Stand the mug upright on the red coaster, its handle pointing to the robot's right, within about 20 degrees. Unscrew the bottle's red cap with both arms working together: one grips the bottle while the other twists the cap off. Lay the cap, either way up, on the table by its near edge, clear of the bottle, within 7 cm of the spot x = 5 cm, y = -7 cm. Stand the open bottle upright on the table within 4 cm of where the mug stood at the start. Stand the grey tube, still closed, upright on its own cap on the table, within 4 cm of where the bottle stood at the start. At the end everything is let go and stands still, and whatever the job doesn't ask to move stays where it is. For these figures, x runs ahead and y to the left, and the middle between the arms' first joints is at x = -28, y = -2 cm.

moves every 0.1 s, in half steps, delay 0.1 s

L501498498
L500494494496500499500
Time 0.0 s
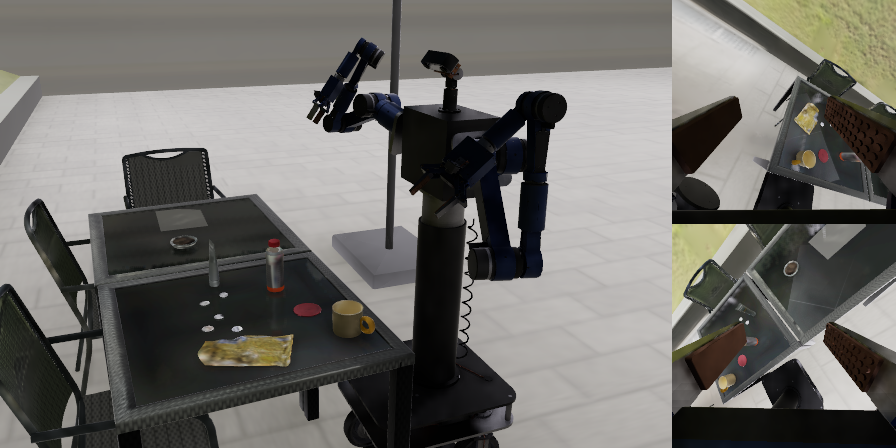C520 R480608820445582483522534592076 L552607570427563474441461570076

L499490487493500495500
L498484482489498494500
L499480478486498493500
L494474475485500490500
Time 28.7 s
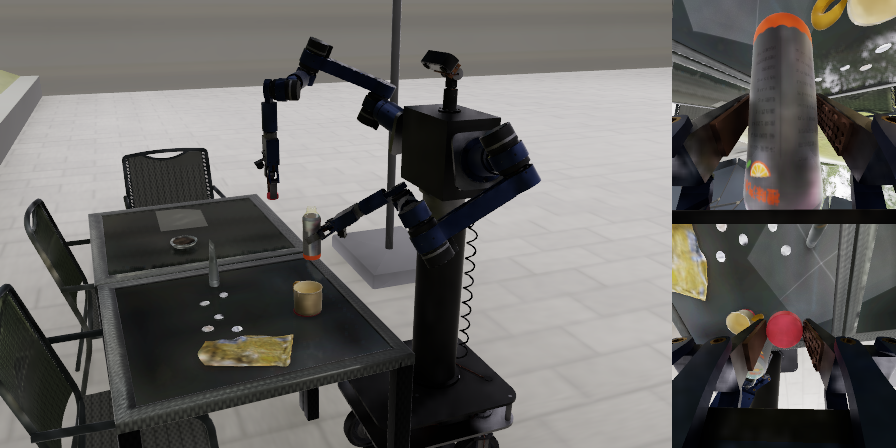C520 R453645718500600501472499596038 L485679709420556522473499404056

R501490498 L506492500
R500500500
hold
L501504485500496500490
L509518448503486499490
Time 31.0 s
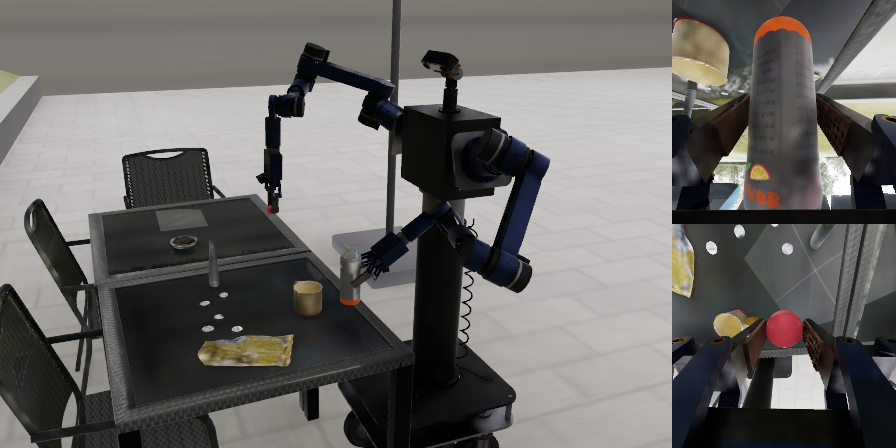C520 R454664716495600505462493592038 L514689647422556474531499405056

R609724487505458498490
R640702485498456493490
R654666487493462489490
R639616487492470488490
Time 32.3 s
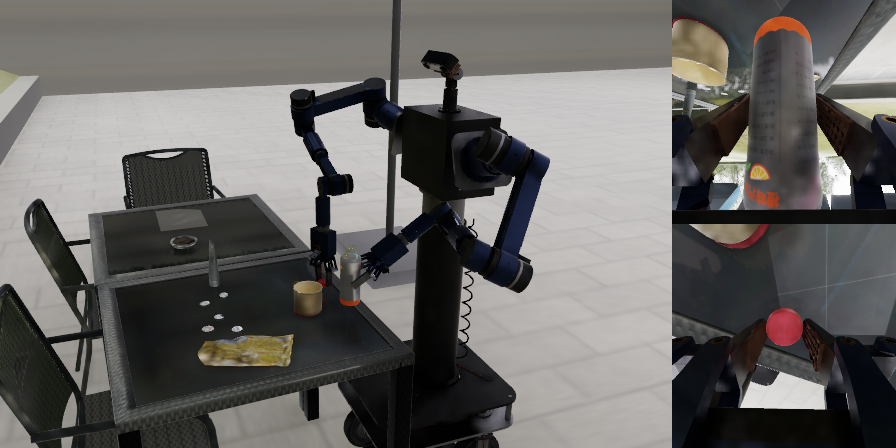C520 R494721711500600501427499569038 L514690646421556474531499405056

R500506500 L500528500
R500506500 L502528501
R500506500 L503528499
R500506500 L501528498
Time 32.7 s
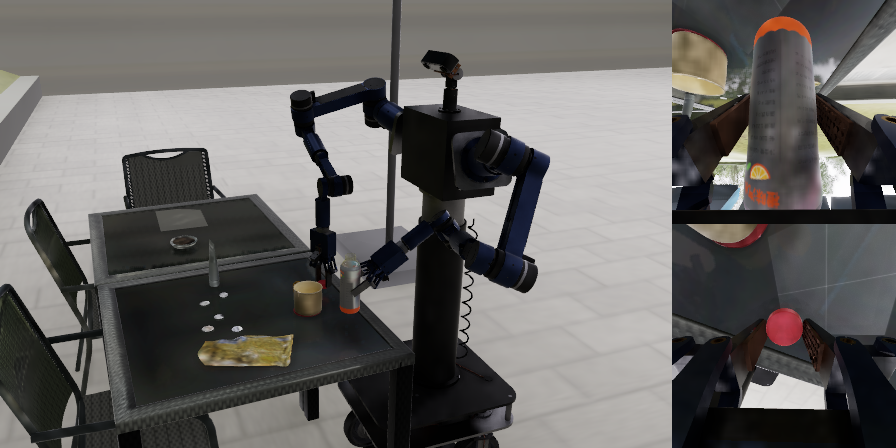C520 R494722711500600501427499569038 L514696646421556474531499405056

R500506500 L500520500
R500506500 L500520500
R500506500 L500526500
R500506500 L501528498
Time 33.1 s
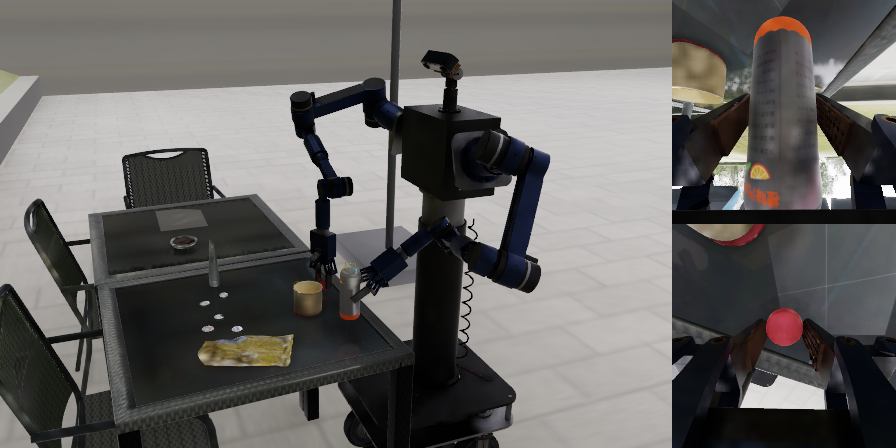C520 R494723711500600501427499569038 L514701646421556474531499405056

R500506500 L500526500
R502506501 L502528501
R502506501 L502528501
R500506500 L500528500
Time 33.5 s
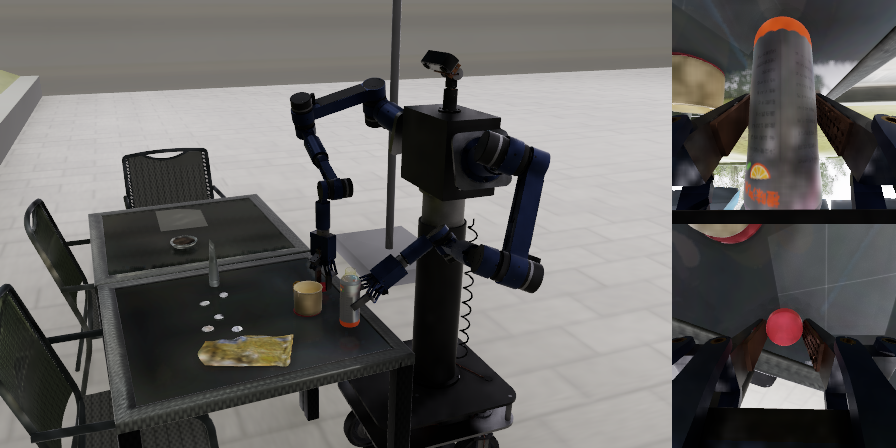C520 R494725711500600501427499569038 L514707646421556474531499405056

R500504500 L500520500
R500510500 L500514500
R500516500 L500516500
R500514500 L500514500
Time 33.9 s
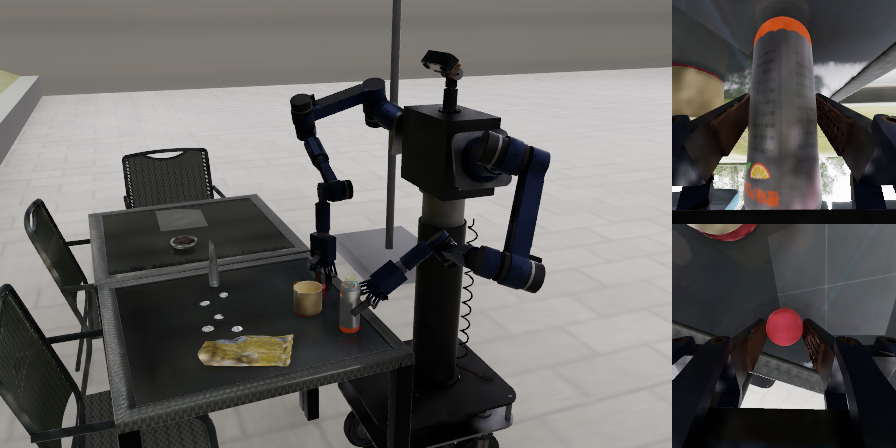C520 R494726711499600501427499569038 L514712646422556474531499405056

R500510500 L500510500
R502504501500500500514 L500504500500500500514
R500500500500500500512 L500500500502500501514
R500502500500500500511 L500500500502500501513
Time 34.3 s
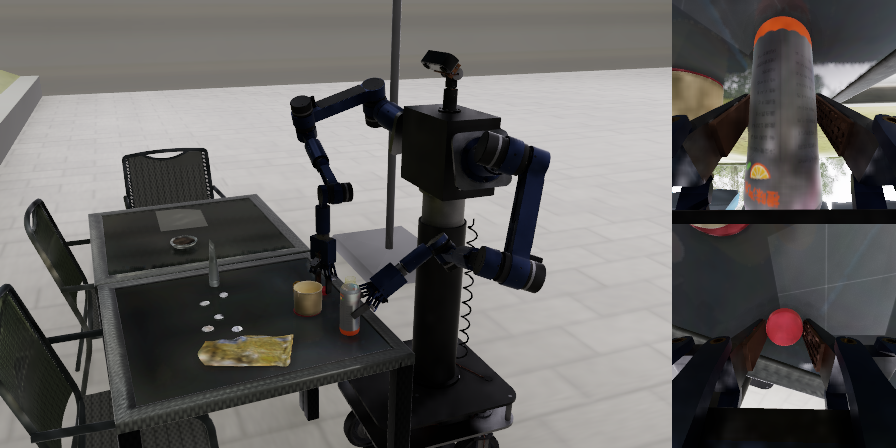C520 R494728711499600501427499569042 L514713646421556474531499405061

L502500501500500500505
L500500500
hold
hold
R500480500500500500519 L519486507500500500507
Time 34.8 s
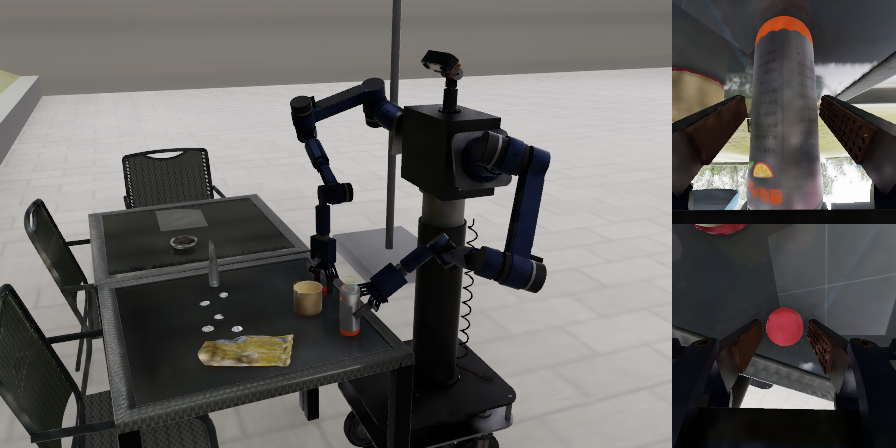C520 R494728711499600501427499569048 L514714646421556474531500405068

R500460500500500500519 L538472512500500500507
R469446525490500515520 L559458520500500500505
R440440552483500530510 L572446524
R433440565484500531506 L578444527
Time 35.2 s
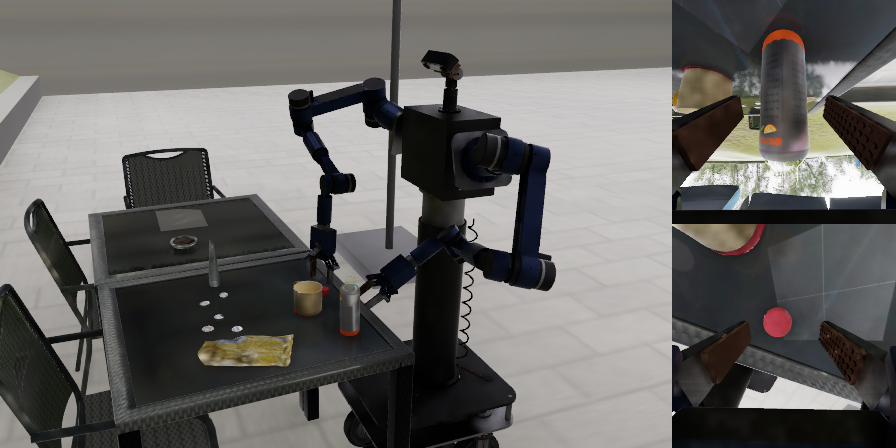C520 R490719714491600496427497569071 L523706649421555474531499405074

R433438565484500531500 L579444527
R461466537489500517500 L546472515
R490494511 L514498503
hold
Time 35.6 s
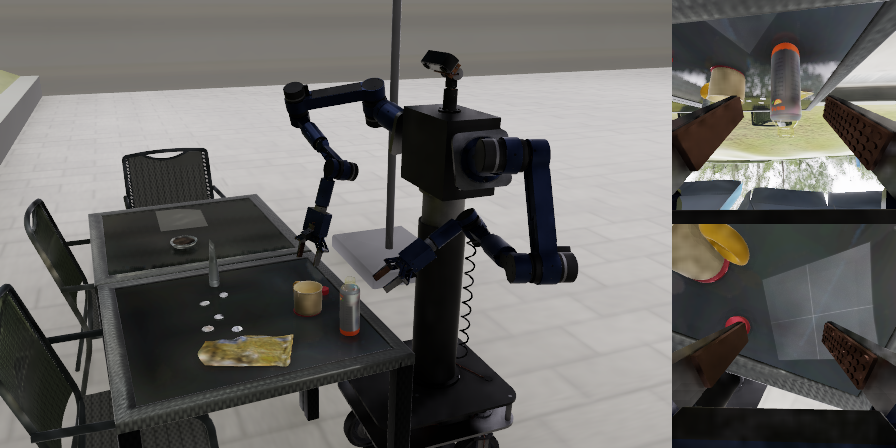C520 R479710724475596487429491569074 L535696654421555474531500405074

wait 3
R504502501501502498500
R515510499498504493500
R529518498495508485500
R541524498494514476500
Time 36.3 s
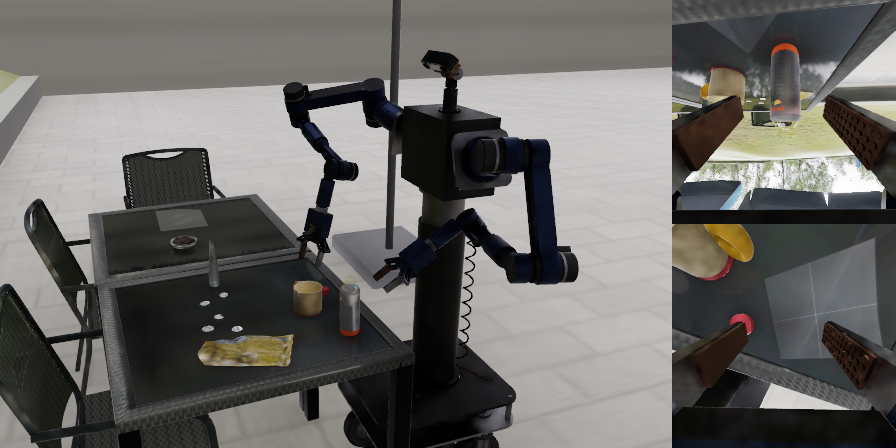C520 R482711724479597486429495571074 L535696654421556474531500405074

R553526496494518470500
R562524493491522467500
R568522484489528462500
R572516478487534455500
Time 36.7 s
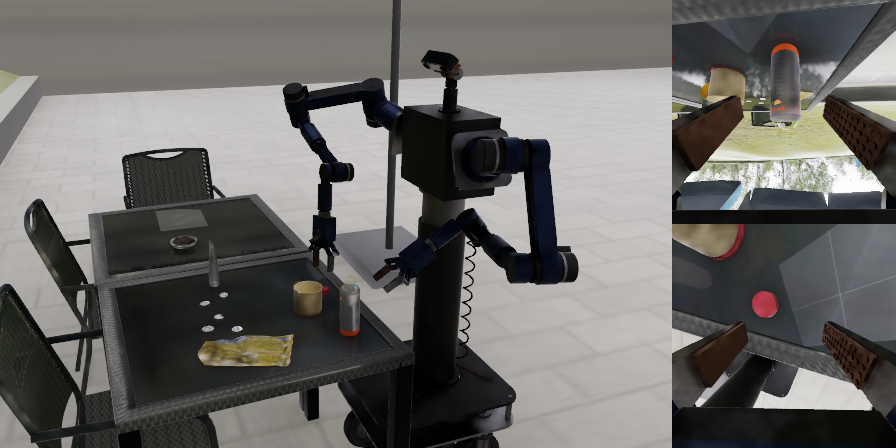C520 R496716722500598481442516580074 L535696654421556474531500405074

R569504470486540452500
R559494460484546451500
R546482451482552451500
R527472444483556449500
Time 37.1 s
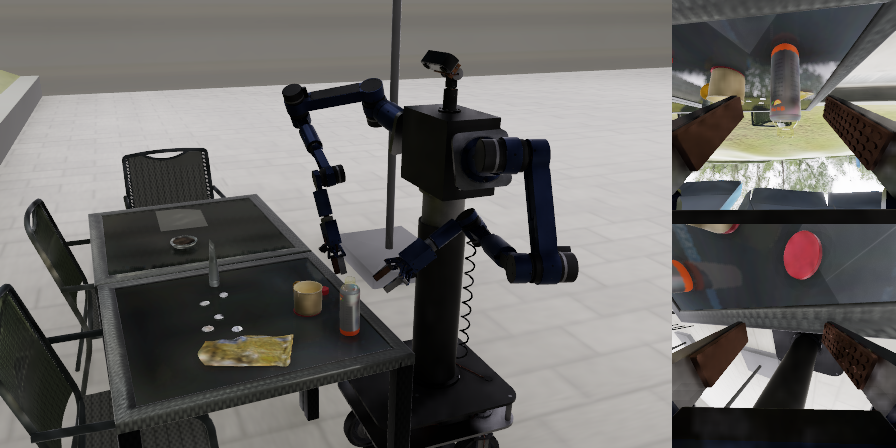C520 R510716713527589463482542589074 L535697654421556474531500405074

R502464437483562449500
R471460434482566451500
R441460440481568453500
R412462448483572453500
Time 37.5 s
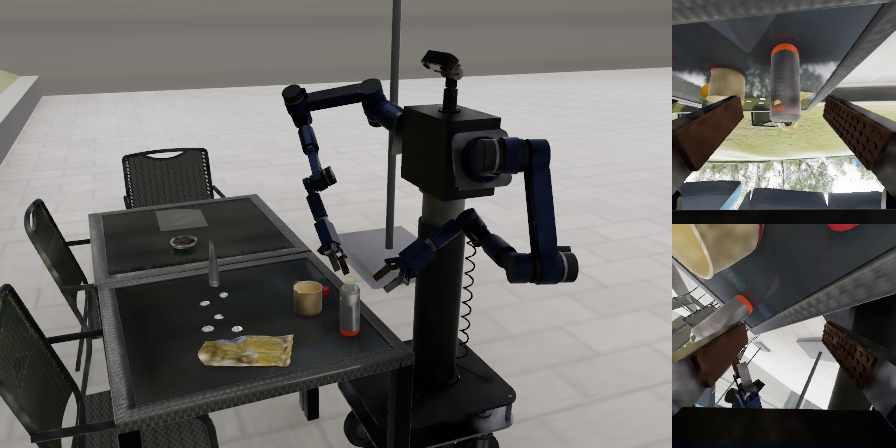C520 R508707698534568435543550575074 L535697654421556474531500405074

R386466462484576456500
R360474480485578460500
R345486505485576465500
R338496528486574467500
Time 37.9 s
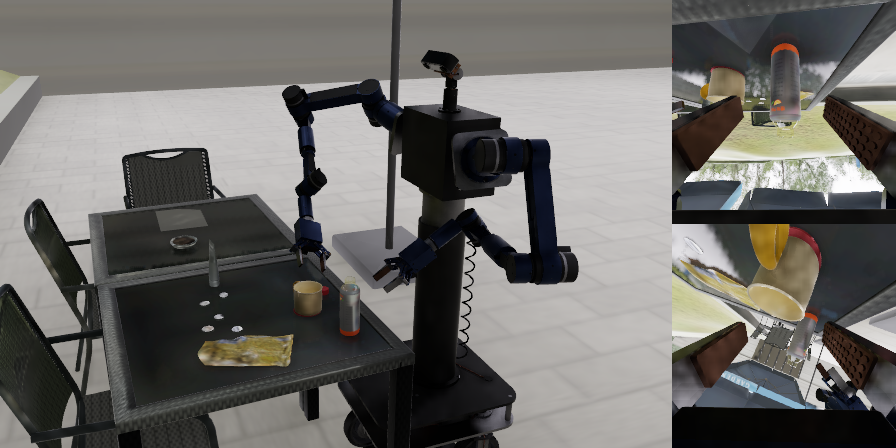C520 R481700691508550414590534528074 L535697654421556474531500405074

R336504550489574472500
R340512571492572476500
R349516587491566479500
R366520598493562485500
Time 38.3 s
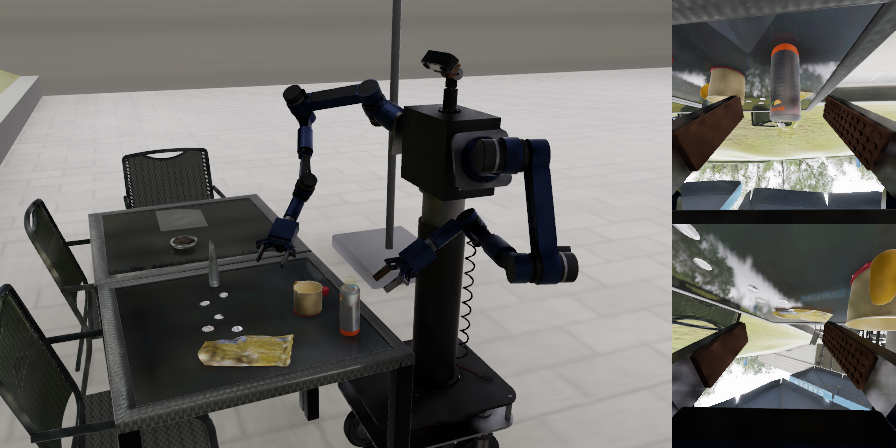C520 R445700703469544416595514472074 L535697654421556474531500405074

R385524603497556486500
R406522599496548488500
R424518591496540492500
R444516577498532495500
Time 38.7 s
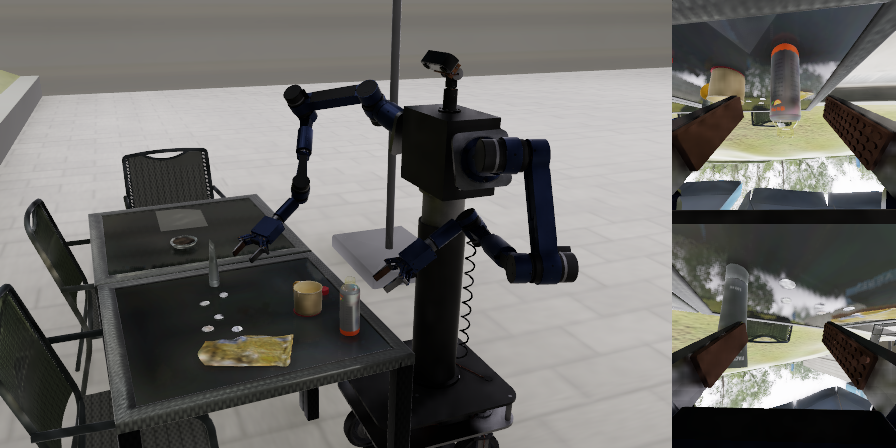C520 R421705725441545433576503436074 L535697654421556474531500405074

R462512556500524496500
R480508531499512497500
R494502511
hold
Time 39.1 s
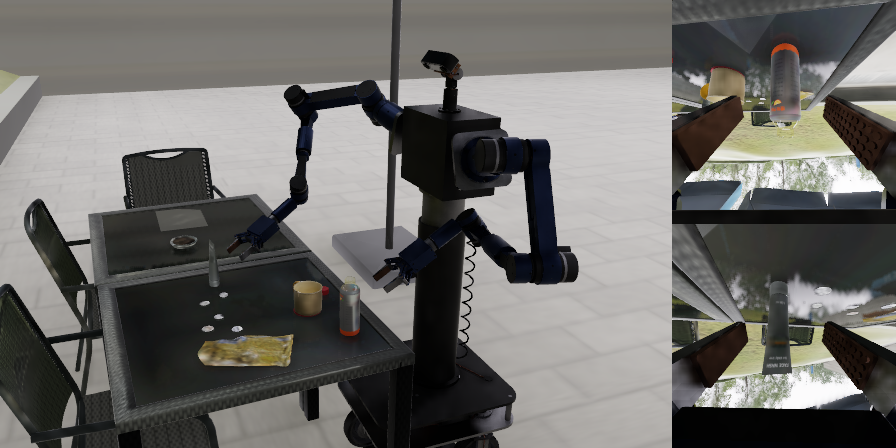C520 R414707735433546442566500425074 L535697654421556474531500405074

hold
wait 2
R489504496
R480508491
R477510487
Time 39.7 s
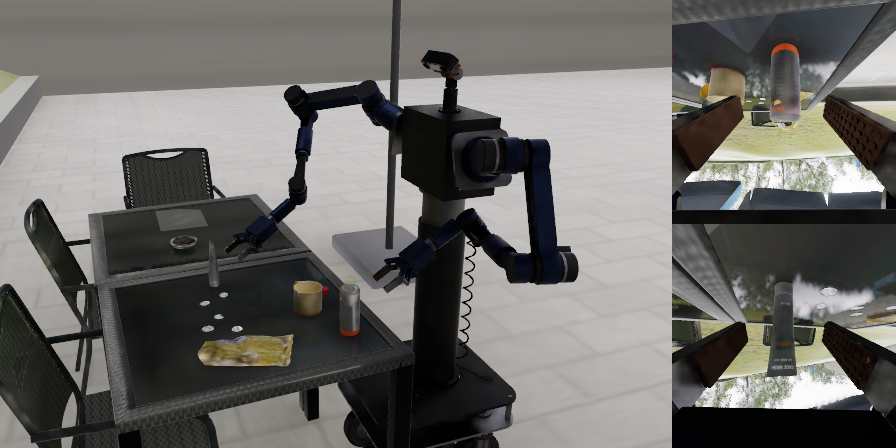C520 R412708736433547442565501424074 L535697654421556474531500405074

R477510487
R479508488
R477508487
R484506492
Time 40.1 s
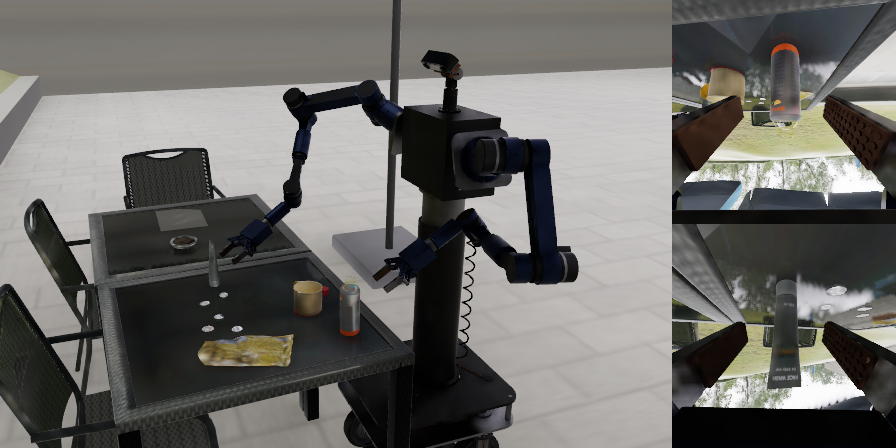C520 R407711734433547442566501424074 L535697654421556474531500405074

R487508489500500500494
R482512485500500500494
R483512483500500500495
R483512483
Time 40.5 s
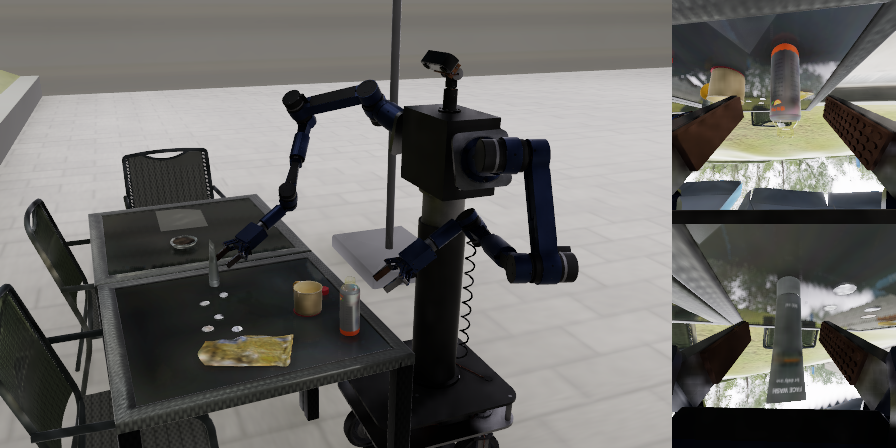C520 R403713731433547442565501424069 L535697654421556474531500405074

R483512483
R483514483
R490508488
R492506488500500500492
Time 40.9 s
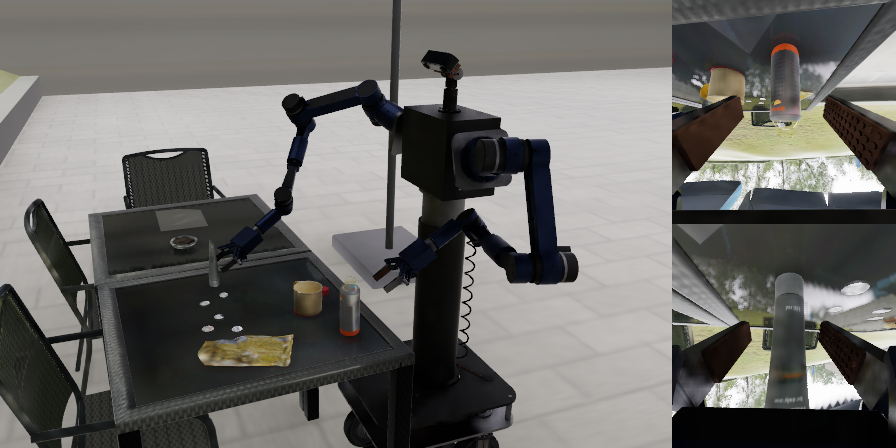C520 R400715728433547443565501424068 L535697654421556474531500405074

R486510486500500500492
R486510486500500500489
R489508490500500500494
R496504494500500500460
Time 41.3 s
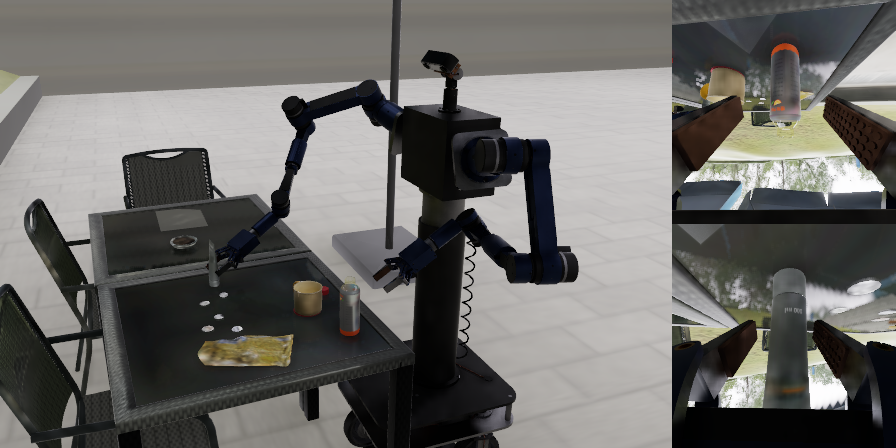C520 R397717726433547443565501424057 L535697654421556474531500405074

R499502497500500500460
R501500498500500500460
R500500500500500500463
R500500500500500500463
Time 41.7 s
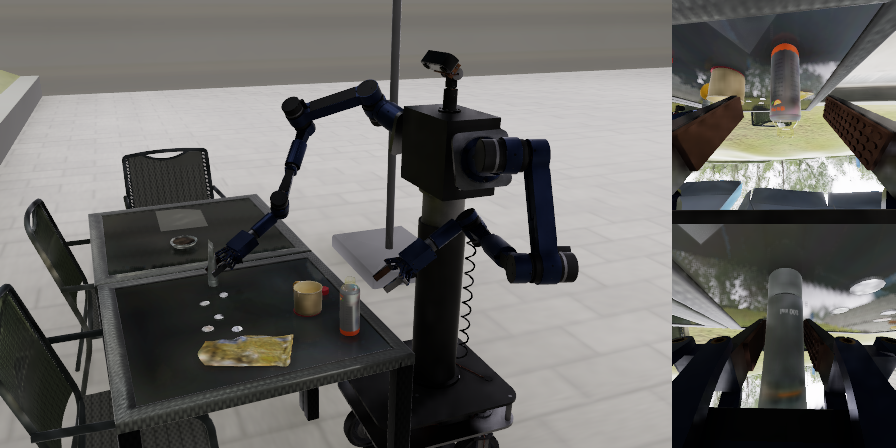C520 R396718725433547443565501424038 L535697654421556474531500405074

R500500500500500500463
R500490500
R500482500
R525464496
R552450492
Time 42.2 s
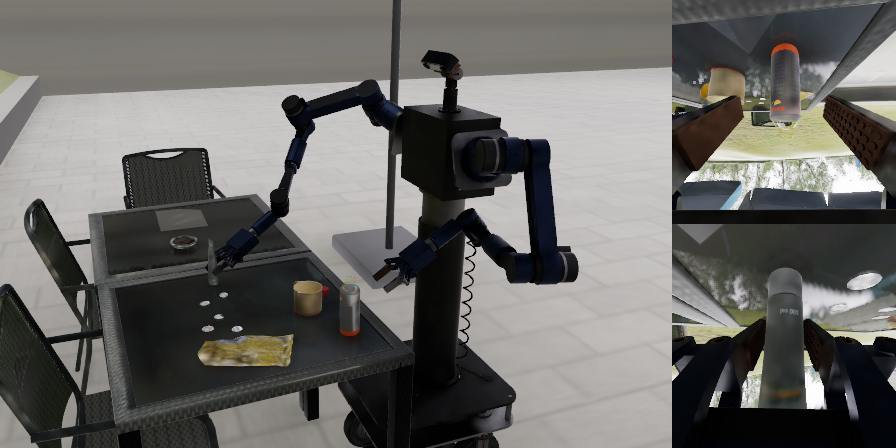C520 R398715724433547442565501424038 L535697654421556474531500405074

R559446490
R558444492
R558444494
R558446492
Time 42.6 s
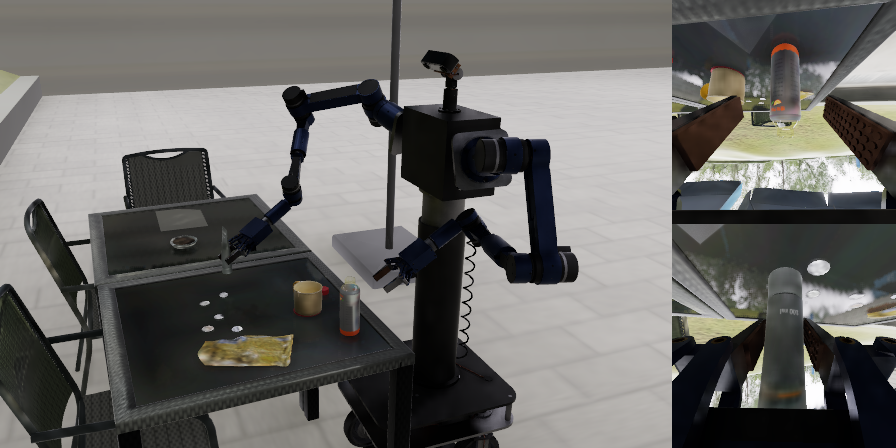C520 R411703722433547442565501424038 L535697654421556474531500405074

R532470495
R507492498
hold
hold
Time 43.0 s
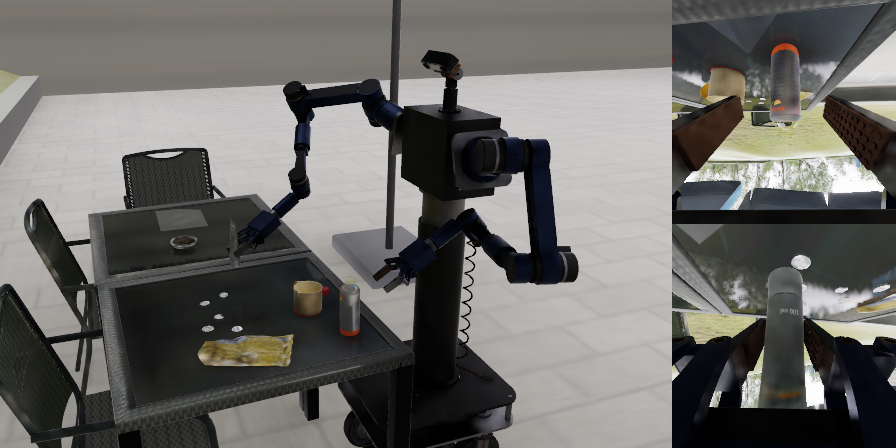C520 R417698721433547442566501425038 L535697654421556474531500405074

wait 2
R541526494502494501490
R634576479504484500490
R706592467501476498490
R677564472497480497490
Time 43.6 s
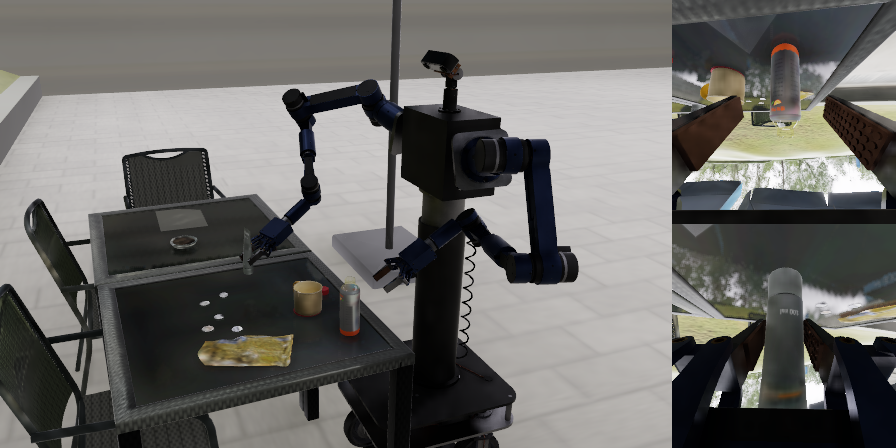C520 R434706718437547438571503430038 L535697654421556474531500405074

R576526490497494497490
R515506499
hold
hold
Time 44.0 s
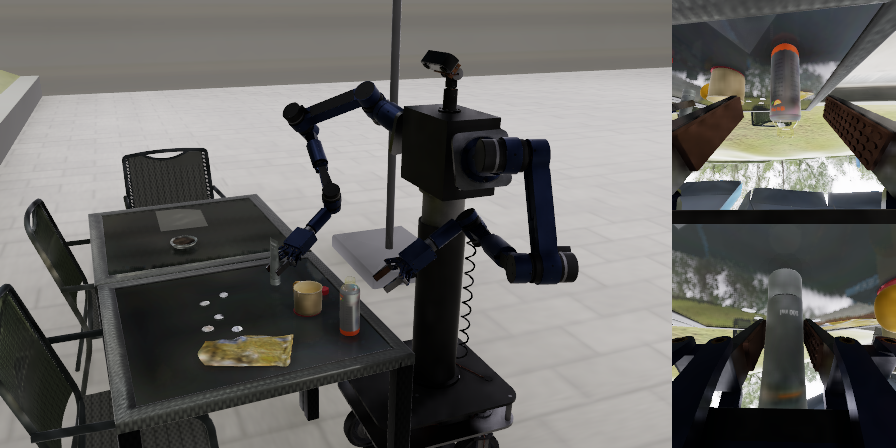C520 R451712716441547434575501434038 L535697654421556474531500405074

hold
R500510500
R500522500
R500522500
R502518501
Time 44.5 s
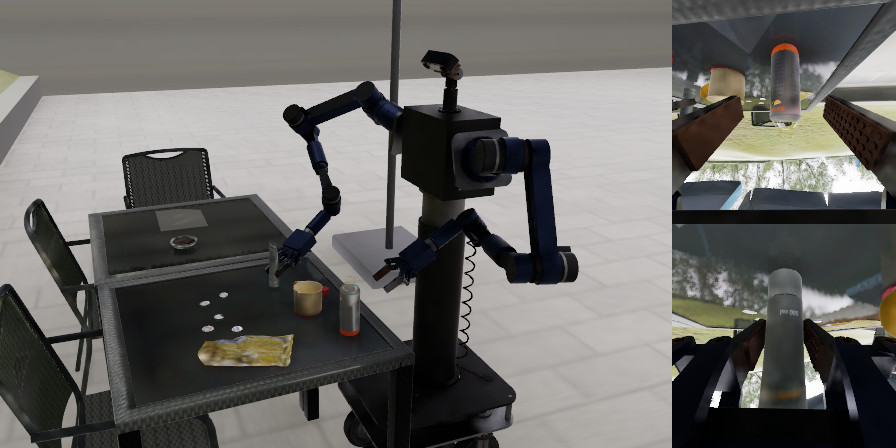C520 R450715716441546434575501434038 L535697654421556474531500405074

R502514501
R501510498
R501506498500498500514
R502502501500498500514
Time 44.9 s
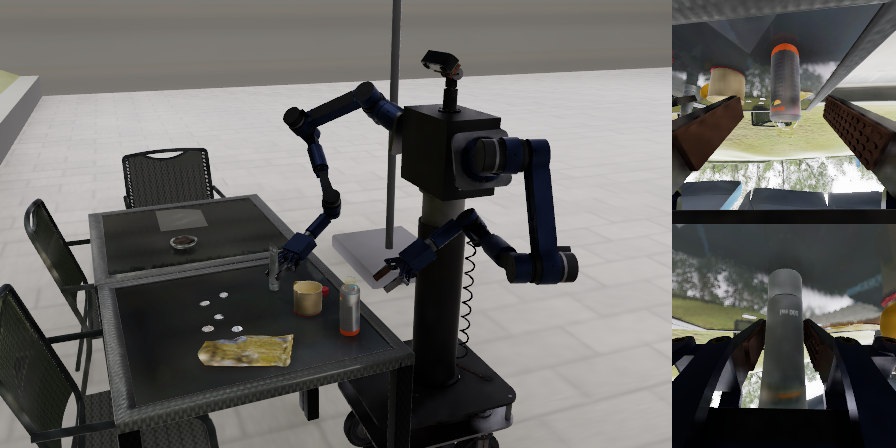C520 R450717716441546434575501434038 L535697654421556474531500405074

R499500502502500501513
R500500500500500500505
hold
hold
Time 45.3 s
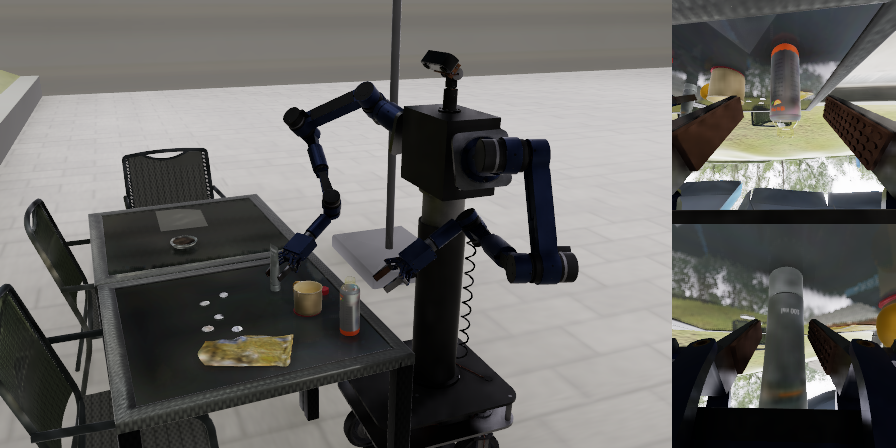C520 R451718716442546433576501434050 L535697654421556474531500405074

hold
R512486515500500500526
R526472529500500500526
R539456544500500500516
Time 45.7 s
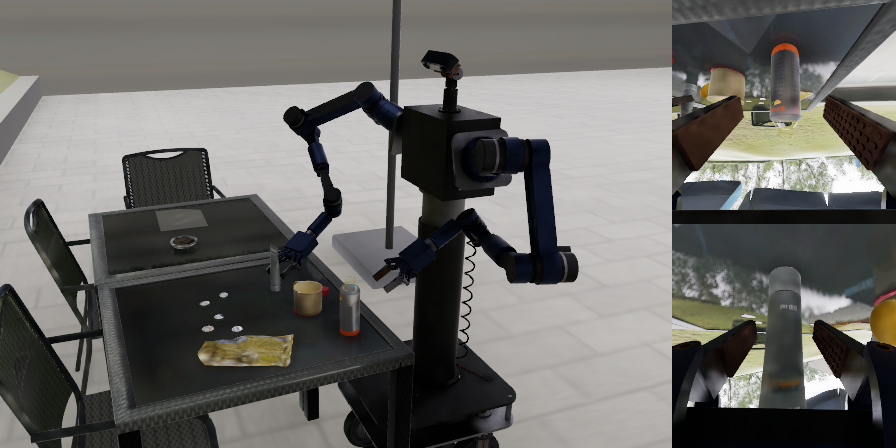C520 R453715718442546433576500435066 L535697654421556474531500405074

R549444557
R551440564
R551442564
R527468536
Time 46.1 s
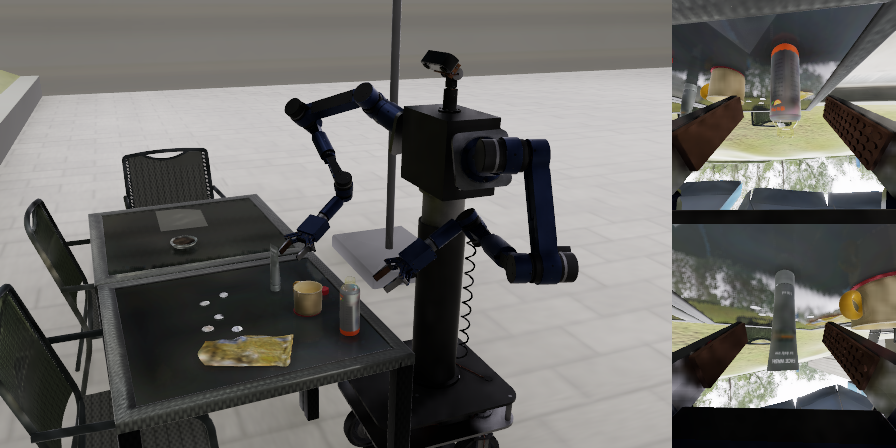C520 R463703730442546433576500435075 L535697654421556474531500405074

R505494510
hold
hold
hold
